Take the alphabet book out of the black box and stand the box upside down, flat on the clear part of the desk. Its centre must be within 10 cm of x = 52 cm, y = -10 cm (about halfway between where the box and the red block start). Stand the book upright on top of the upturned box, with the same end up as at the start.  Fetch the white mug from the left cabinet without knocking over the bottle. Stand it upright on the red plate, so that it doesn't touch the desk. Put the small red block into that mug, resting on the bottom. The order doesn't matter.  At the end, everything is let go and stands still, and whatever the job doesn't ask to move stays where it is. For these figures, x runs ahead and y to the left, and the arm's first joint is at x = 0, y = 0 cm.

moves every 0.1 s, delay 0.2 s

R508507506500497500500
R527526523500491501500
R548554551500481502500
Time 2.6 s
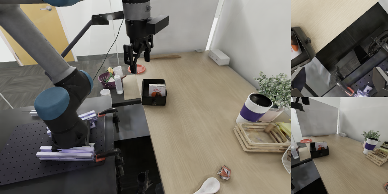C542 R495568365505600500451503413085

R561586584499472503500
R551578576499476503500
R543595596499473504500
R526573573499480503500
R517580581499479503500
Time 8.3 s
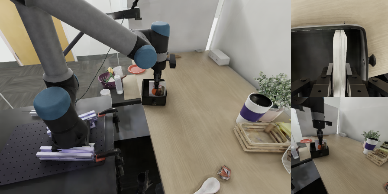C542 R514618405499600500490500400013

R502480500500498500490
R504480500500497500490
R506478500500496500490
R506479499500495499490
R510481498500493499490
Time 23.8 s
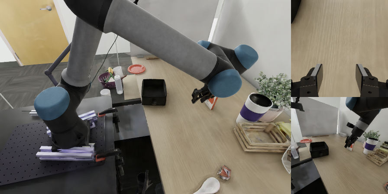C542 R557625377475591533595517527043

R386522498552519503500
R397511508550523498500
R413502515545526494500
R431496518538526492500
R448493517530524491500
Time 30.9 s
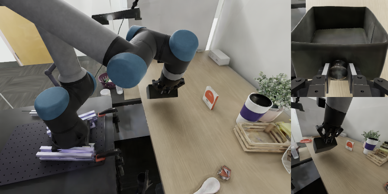C542 R521603376496591541599500510022

R509487489484497498490
R510487488483496497490
R511487487481496497490
R511488487481496497490
R512488485478496496490
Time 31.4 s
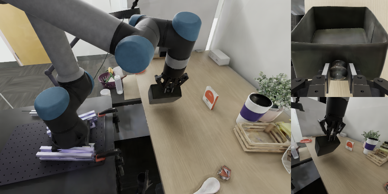C542 R524599372497597523599500514022

R513489484476496496490
R512491486478496496490
R514492484477496496490
R515494483475495495490
R513495486479496496490
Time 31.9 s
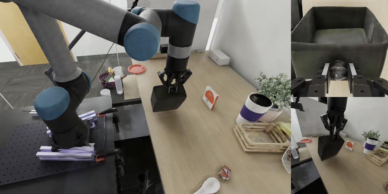C542 R527596368500600500598500518022

R514496485477496495490
R514497484476495495490
R512498487480496495490
R513497486478496495490
R513497485476497495490
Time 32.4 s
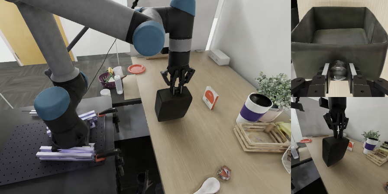C542 R531594363506597476598500522022

R511498486479498495490
R512499485477499495490
R513499484476499494490
R511500487480499495490
R512502486478500495490
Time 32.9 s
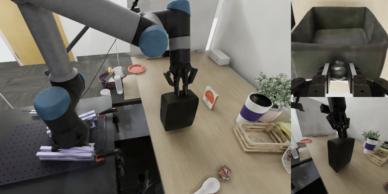C542 R535593358512589455597500524022

R512504485476500495490
R511504487479500495490
R511506486478500495490
R512508486477500495490
R511509487479500495490
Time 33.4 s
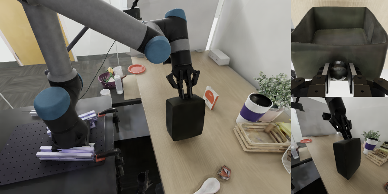C542 R539593353516575436597500524022

R511511487479500495490
R511513487478499495490
R510514487478499495490
R508514491481499496490
R506514495483500496490
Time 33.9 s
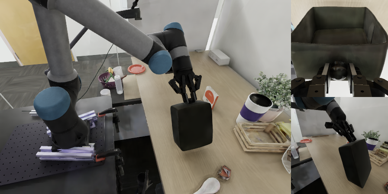C542 R542595349520558421597499524022

R502514503489500498490
R499514511493500499490
R497513516496500500490
R495513520
R495513521
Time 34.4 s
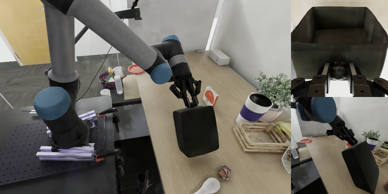C542 R543599349522547414597499524022

R495512522
R495512523
R495512523
R496510518
R496511517
